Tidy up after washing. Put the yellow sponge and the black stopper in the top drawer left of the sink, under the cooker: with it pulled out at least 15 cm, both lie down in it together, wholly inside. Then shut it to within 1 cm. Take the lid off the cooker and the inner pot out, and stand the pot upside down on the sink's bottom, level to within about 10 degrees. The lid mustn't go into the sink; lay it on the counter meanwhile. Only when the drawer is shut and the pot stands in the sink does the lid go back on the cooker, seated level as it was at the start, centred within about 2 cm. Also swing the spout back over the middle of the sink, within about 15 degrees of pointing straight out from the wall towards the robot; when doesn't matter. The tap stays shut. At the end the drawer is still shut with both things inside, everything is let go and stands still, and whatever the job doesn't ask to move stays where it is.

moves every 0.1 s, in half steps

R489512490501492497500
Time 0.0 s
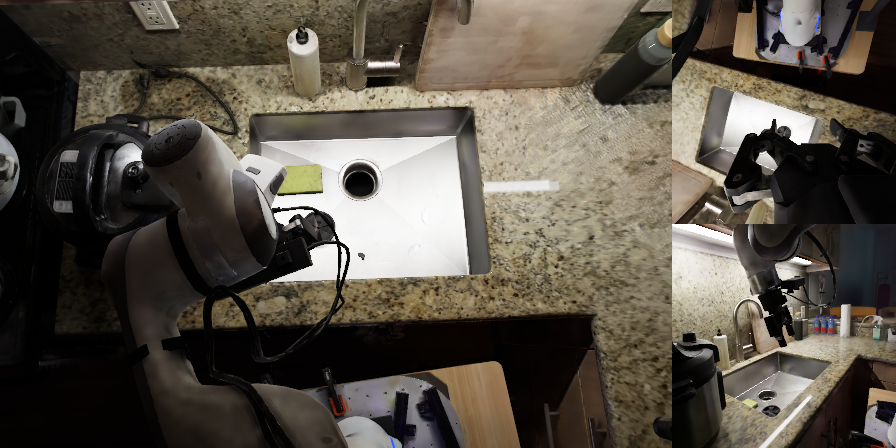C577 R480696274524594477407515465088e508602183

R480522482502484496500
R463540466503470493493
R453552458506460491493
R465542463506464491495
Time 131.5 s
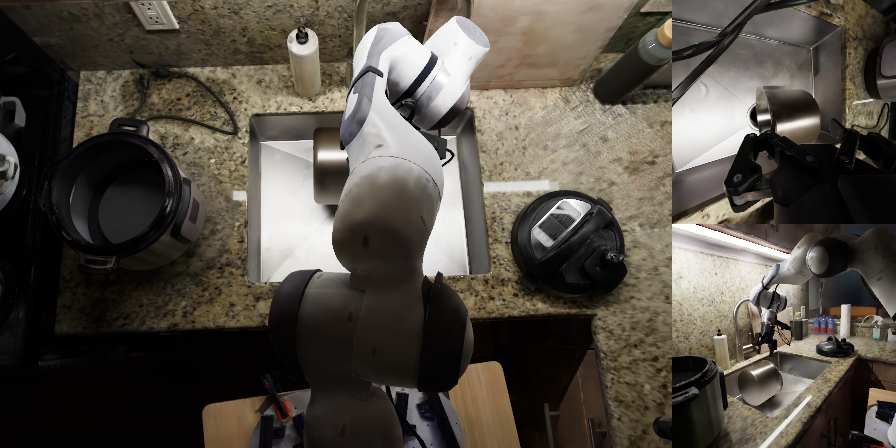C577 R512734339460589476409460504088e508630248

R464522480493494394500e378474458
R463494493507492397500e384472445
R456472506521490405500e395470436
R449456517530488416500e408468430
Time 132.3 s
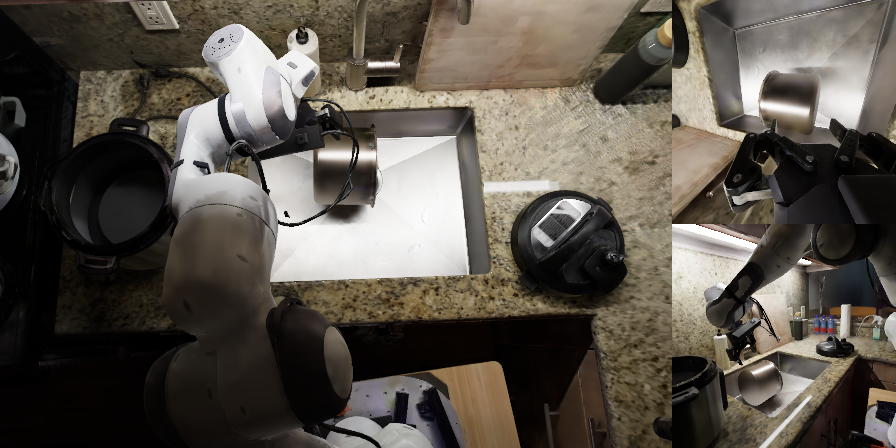C577 R493730344536593496407536493088e479626235

R496474500514498484500e495482473
R511482495509502492500
R517486494506502494500
R515486493504502495500
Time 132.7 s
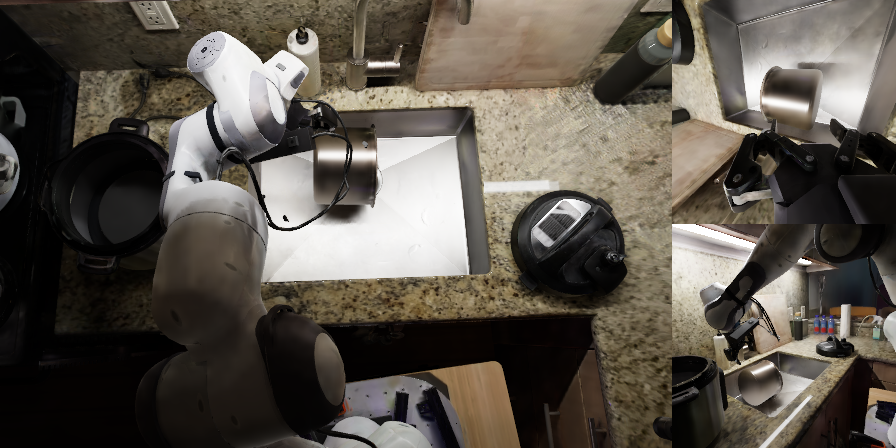C577 R491728345541591501409541494088e478625233

R509488492
R506488491
R504490491
R500494493
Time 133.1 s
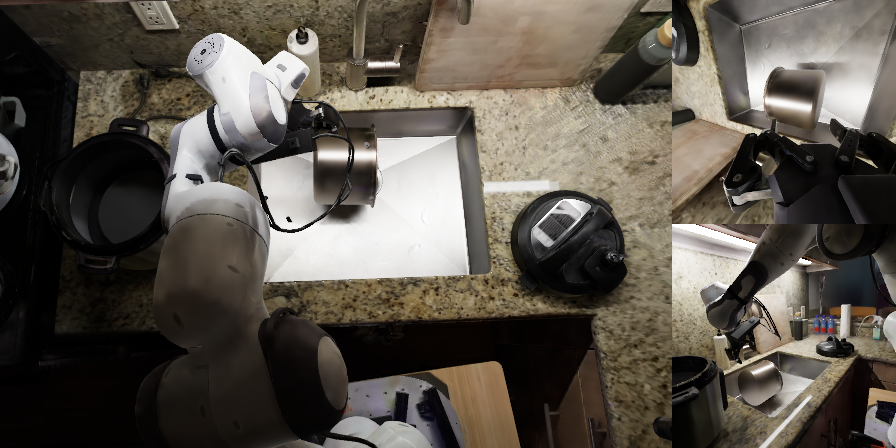C577 R493727345543590502410543495088e478624232

R498496497
R499500498
hold
hold
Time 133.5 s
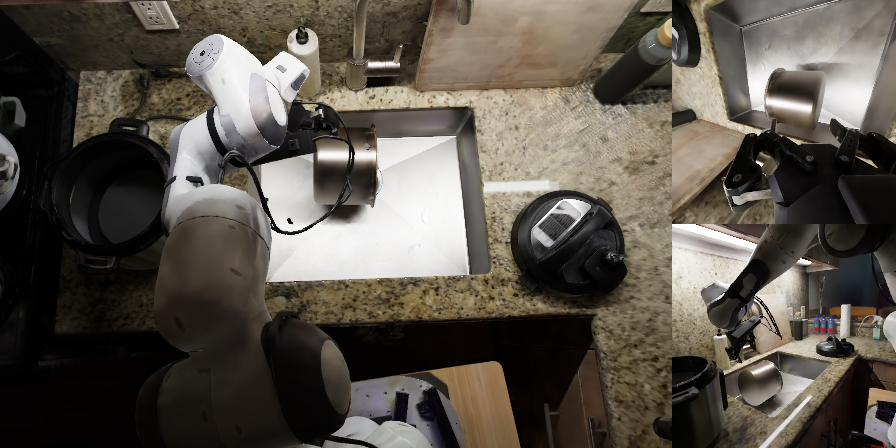C577 R493727344543590502410543495088e479624231

R498502501
hold
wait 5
R505518504
R509538504
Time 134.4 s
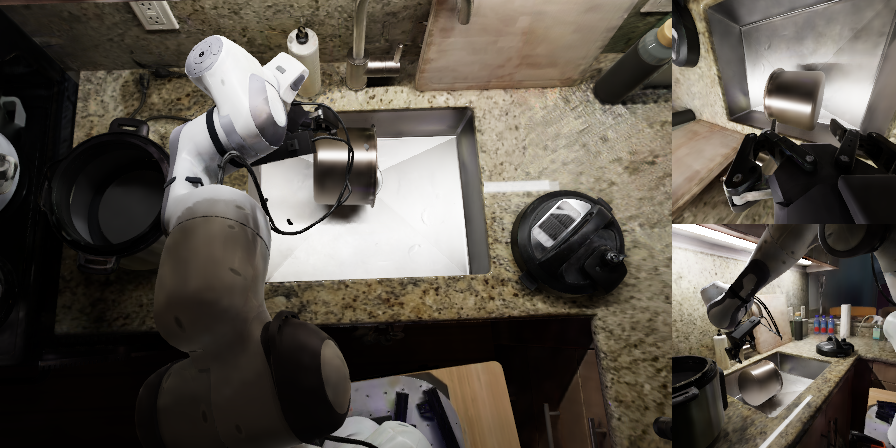C577 R492727344542591502410542495088e479624232

R514556503
R517570504
R517578504
R515578505
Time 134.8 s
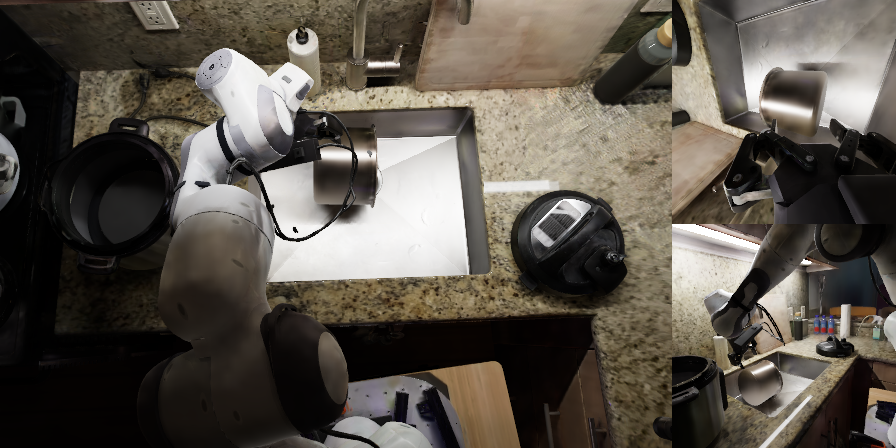C577 R494734344543590503410543494088e478625233

R515578505
R515578505
R523564507
R530550507
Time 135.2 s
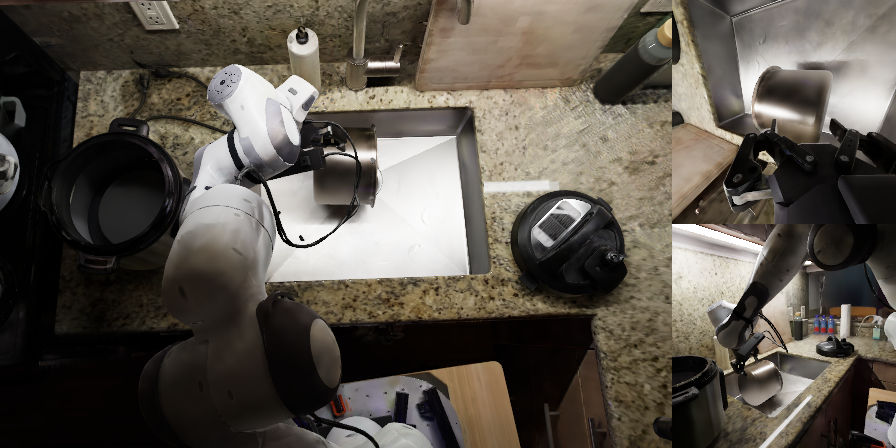C577 R497744344544590503411544494088e477629237

R536528506500504507500
R539512506499504514500
R540500504498504520500
R543492502497502523500
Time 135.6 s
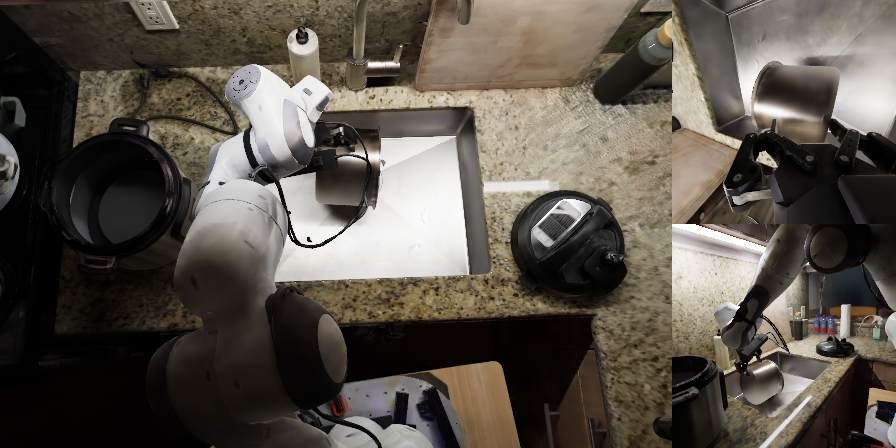C577 R502746345541591503409541497088e479629238

R547486497496500524500
R550484493494498525500
R550488490495498526500
R550492490496498528500
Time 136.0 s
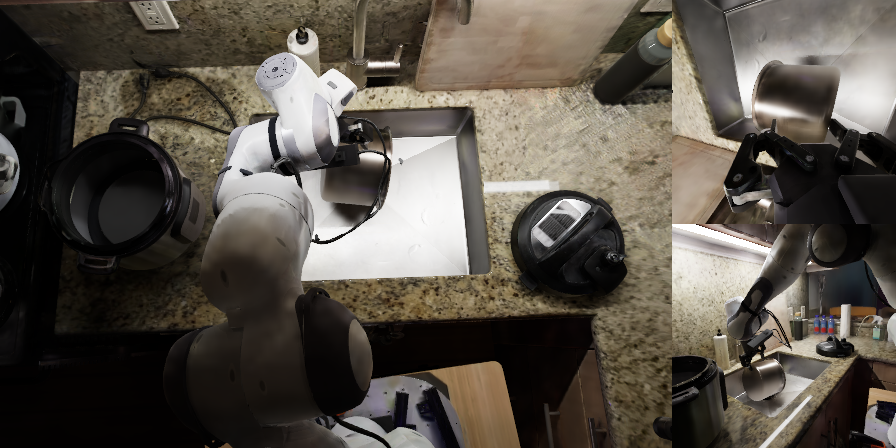C577 R508743346532595502405532498088e485626238

R550494493496498528500
R550496493496496528500
R550498493496496528500
R550500493496496528500
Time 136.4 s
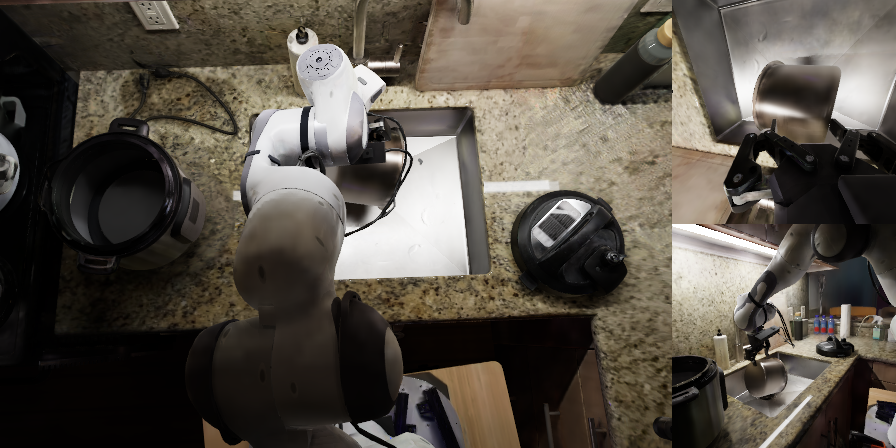C577 R515741346520598501402520498088e492624239

R547504492497496530500
R542506493497496530500
R540508492496496528500
R537510491496496528500
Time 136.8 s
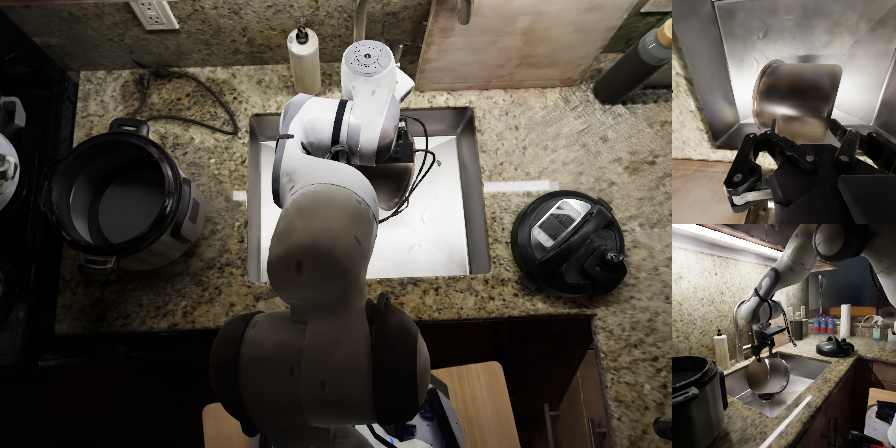C577 R522740346508600501400508498088e498623240

R531512493496496528500
R527512495494496529500
R526512496494496529500
R525510499496496531500
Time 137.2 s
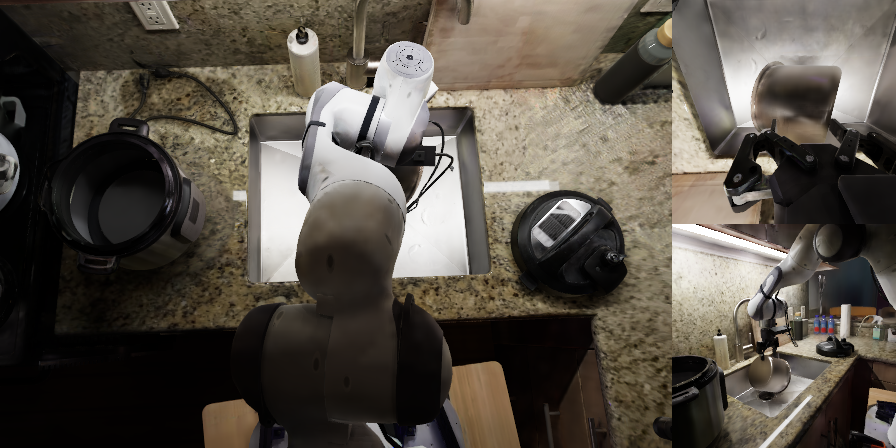C577 R527741345496600501400496498088e503622241

R523512503497496530500
R519514505497496530500
R517514508497494530500
R516516511497494530500
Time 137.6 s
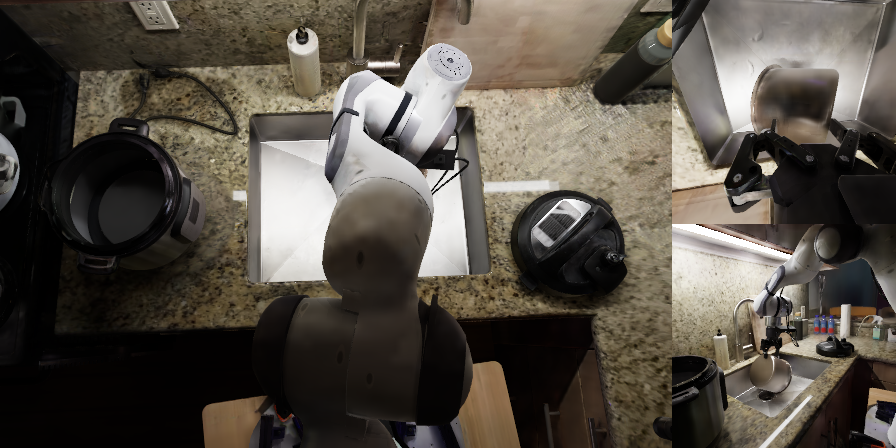C577 R530741343484599500401484499088e508623242

R516518514498494532500
R516522514498496532500
R514522515499496533500
R512522516499496533500
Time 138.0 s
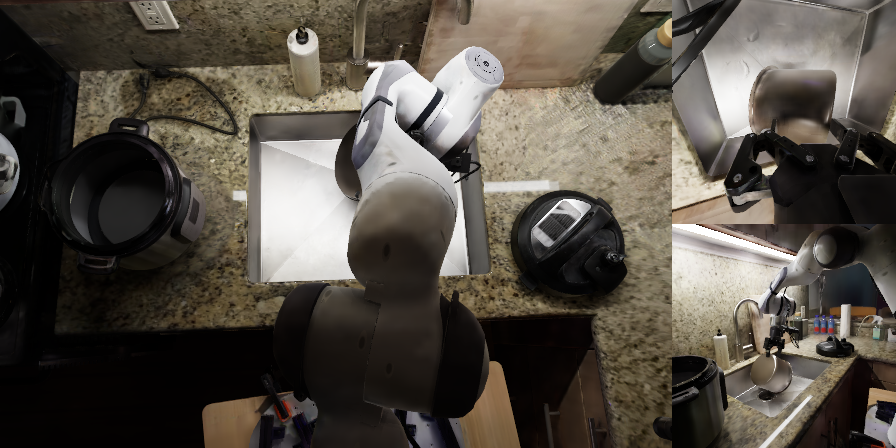C577 R533741343473596499404473499088e512625244

R513524518500494531500
R512524519502494529500
R512524519501494528500
R510524520502496527500
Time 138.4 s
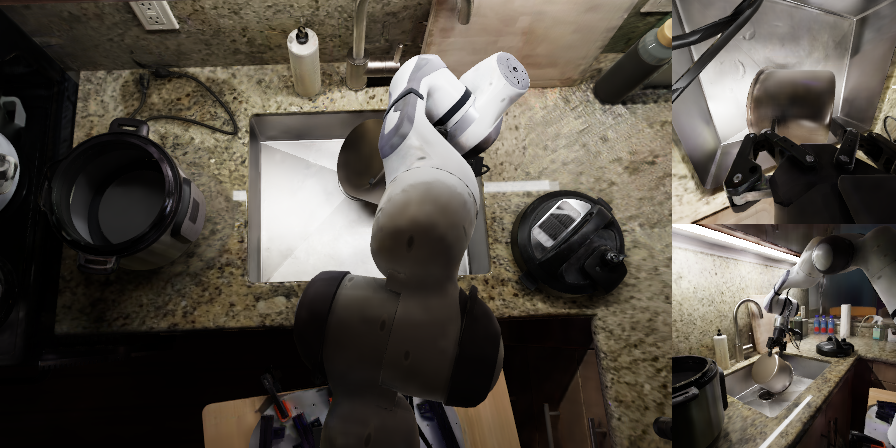C577 R536743343460592498408460499088e518628247

R507524519501496525500
R504524518503496524500
R504524518502496522500
R504526518504496521500
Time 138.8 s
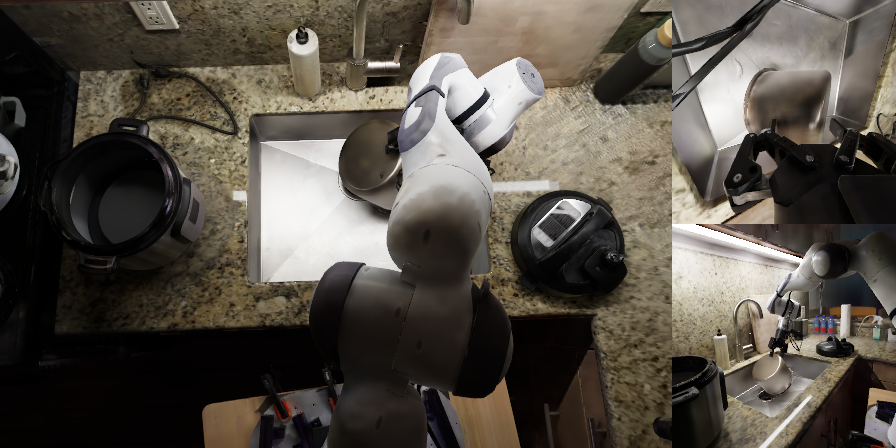C577 R538745343453588497412453499088e521631249

R507526519503496520500
R509526518503496517500
R509526518504496514500
R509524518504496514500
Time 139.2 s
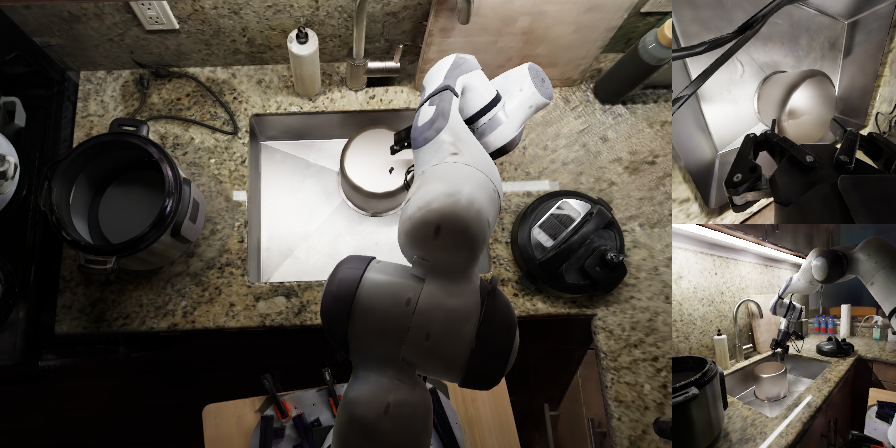C577 R540747343450586497414450500088e524634251

R513524518504496510500
R520526518505496509500
R525526518504496507500
R527528517503496505500
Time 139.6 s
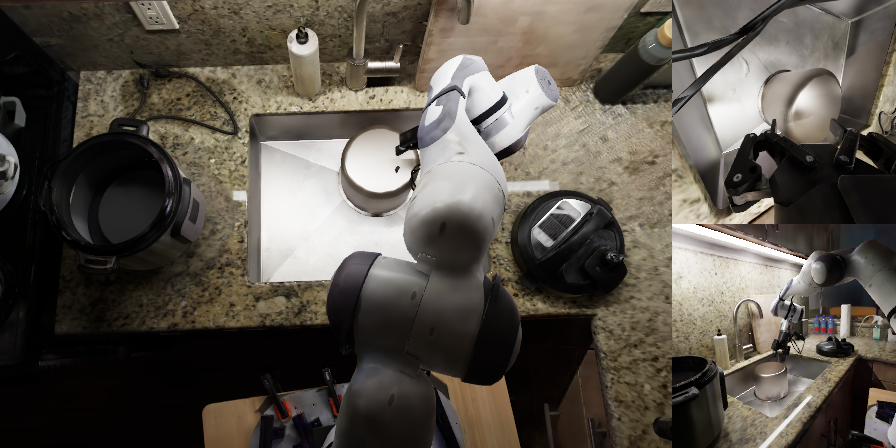C577 R543749344449586497414449500088e526636252

R528528515503496505500
R527530514504494502500
R529532513503494501500
R531532512503494498500
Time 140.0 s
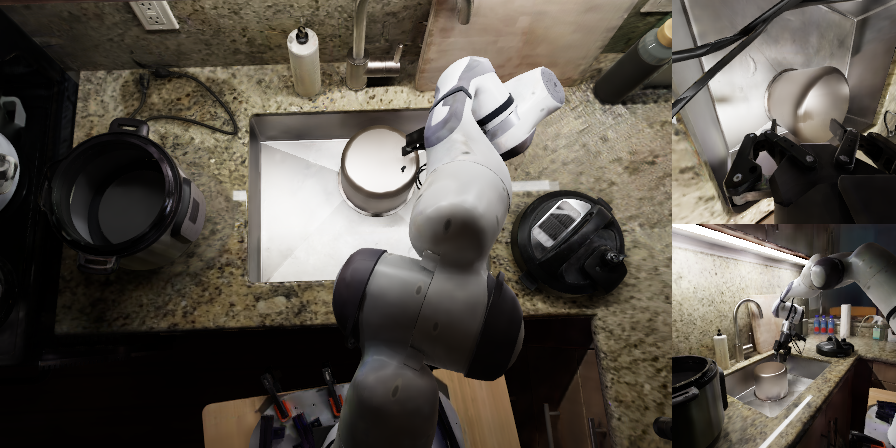C577 R547751344450587498413450500088e527639254

R535532511502494496500
R540532511503494493500
R542532512504494491500
R544532511503494489500
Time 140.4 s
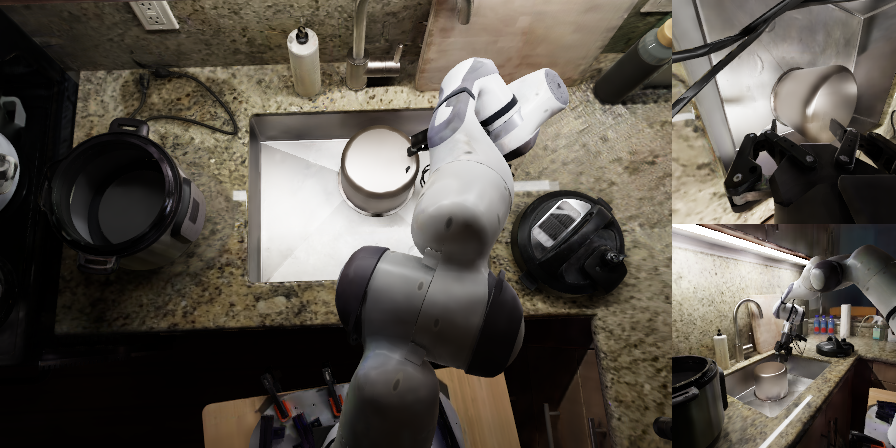C577 R551753345452588498412452500088e528640254

R539506509502494485500
R534482510503494482500
R529440508503494475500
R520404506502496468500
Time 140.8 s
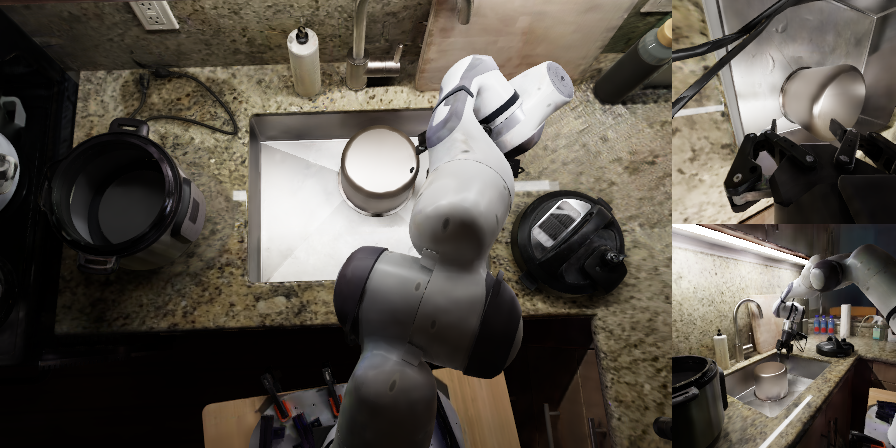C577 R556750346460592498408460497088e527638254

R511390503501498467500
R502392496500500469500
R498432489499500479500
R499472487500502488500
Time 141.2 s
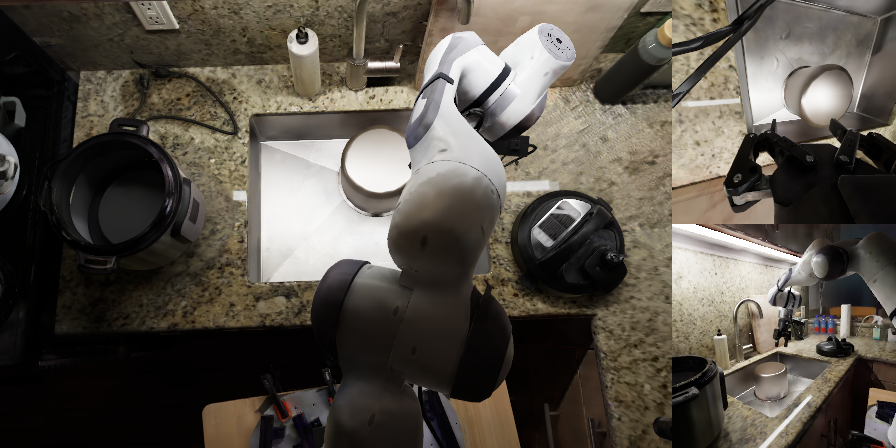C577 R556733348473596499404473496088e521631249

R502502485
R506516487
R507516489
R505512492
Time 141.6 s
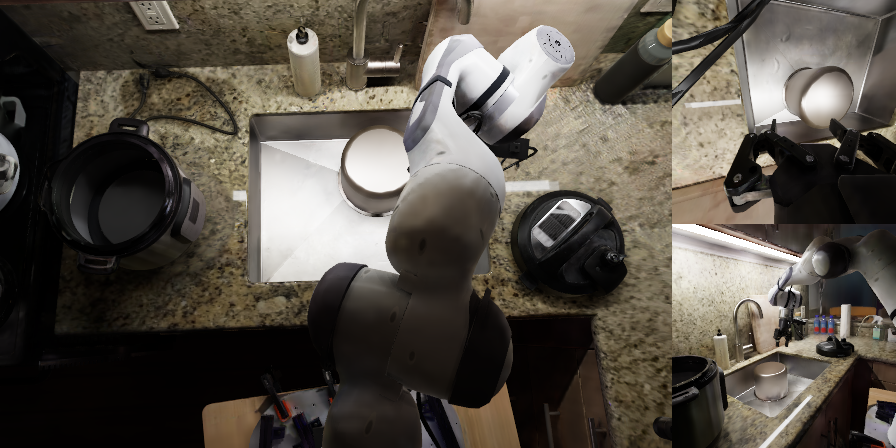C577 R557734346474596499404474497088e520630248

R502506496
R500504500
hold
hold
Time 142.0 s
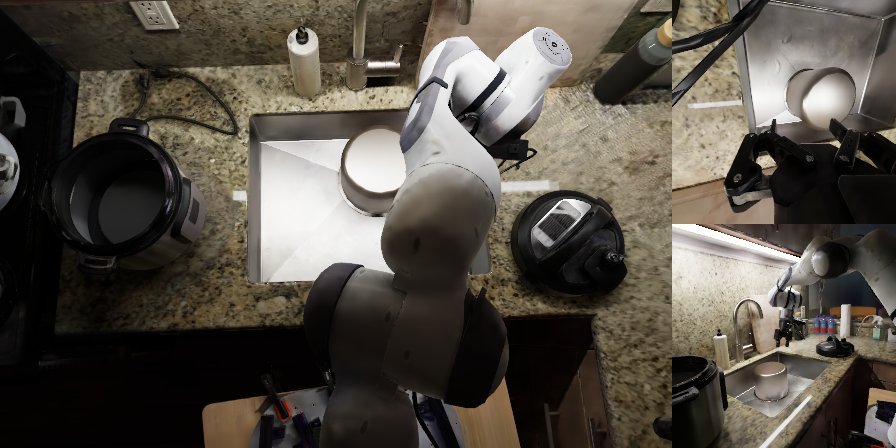C577 R557734346475597498403475497088e519629248

hold
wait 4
R501490521509500499494
R503478536515502498494
R505456565528504492485
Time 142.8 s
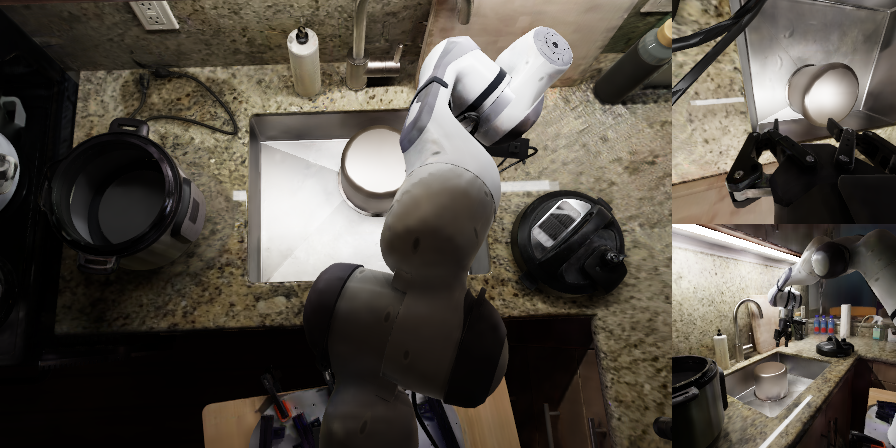C577 R558734349477597503403477497080e519629248

R505438584538506489490
R502416595544506487482
R502404595547506488490
R501390586548508487484
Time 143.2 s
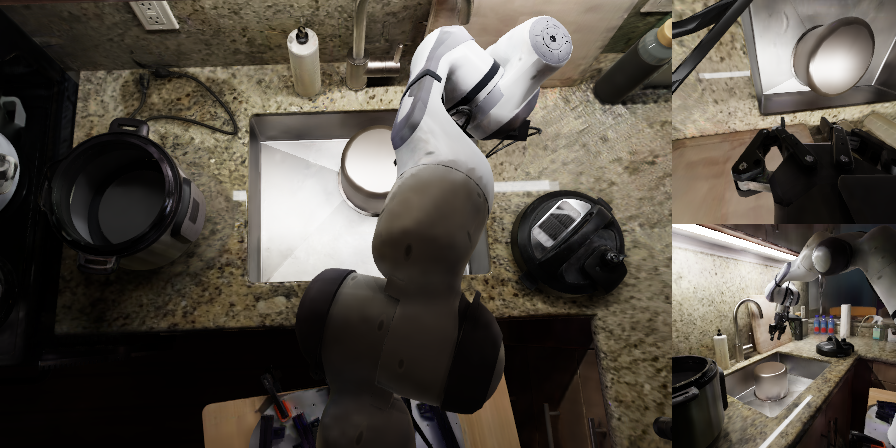C577 R560723364486596525401486498061e517627246

R502380579548508487493
R498370565544506487490
R496362554540506489500
R495356541538504489495
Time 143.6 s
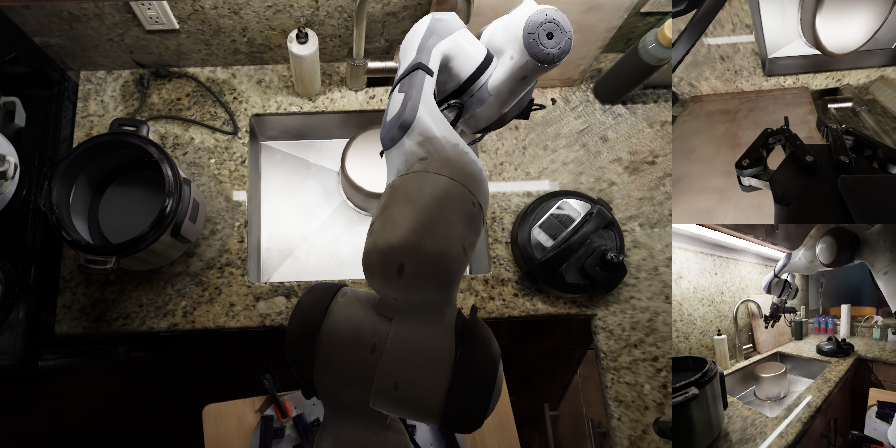C577 R562706376494589545400493500050e515624242

R494352532534504491500
R492366533533504492500
R491380536528506492500
R491438536518504496500
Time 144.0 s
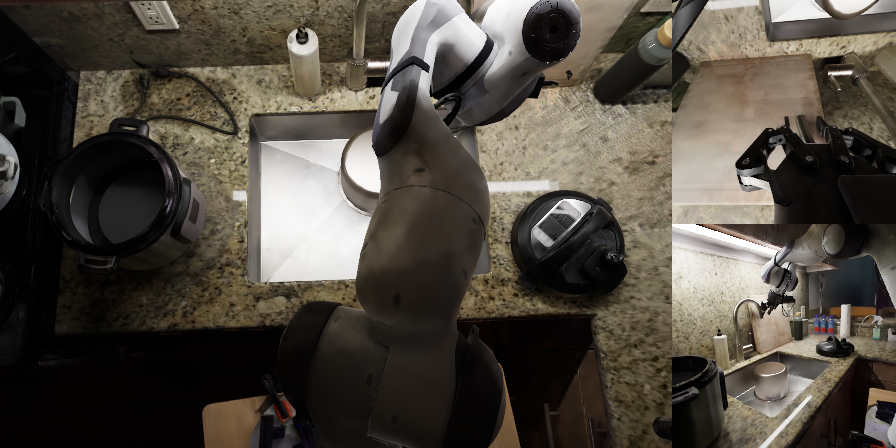C577 R562684383501579561400500502049e514619237

R493484535511504498500
R495516534
R498522534
R498524534
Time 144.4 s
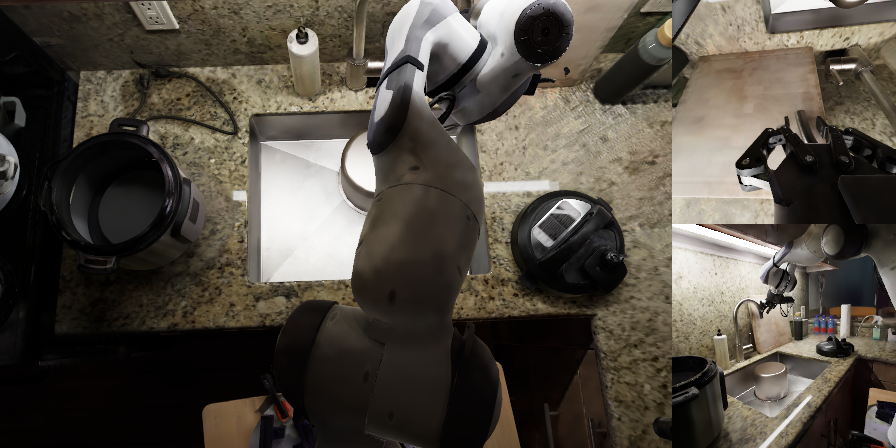C577 R562684384502578563400501503049e513620238

R496518535
R496514535
R495510534
R495510534
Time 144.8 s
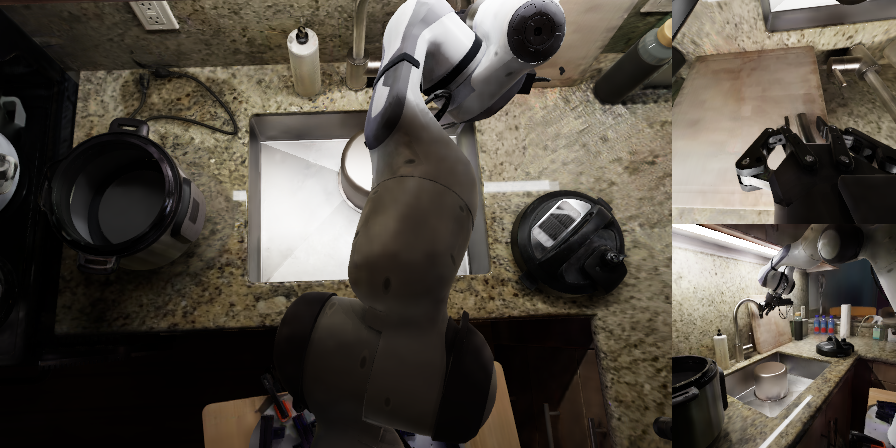C577 R561687387503578563400501503049e513622240

R498512534
R498510532
R499506529
R501502525
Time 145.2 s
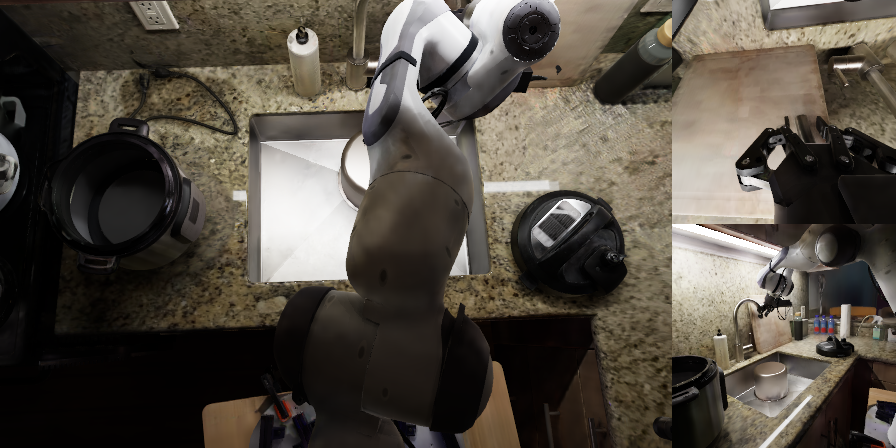C577 R561689388503578563400501504049e513623242

R499500522
R500498519
R498498520504498502460
R499498517502498503460
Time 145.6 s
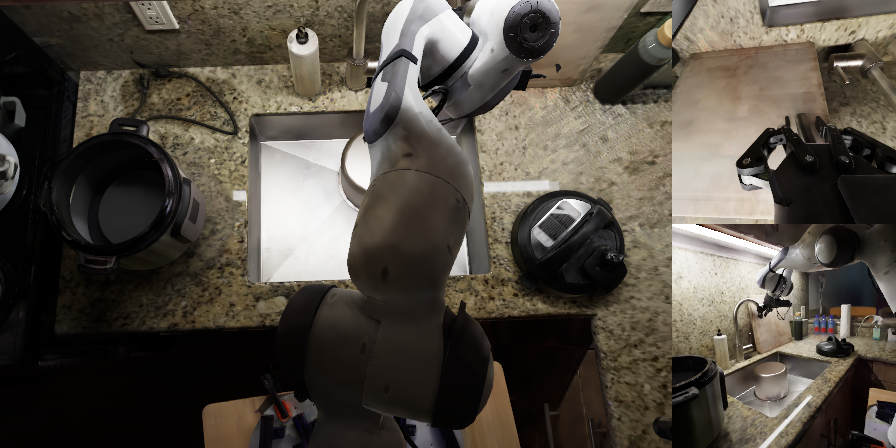C577 R561689390502577564400500504042e513624243

R501500513501498502460
R501502506500498500463
R499502503499498498472
R502502499500500500474
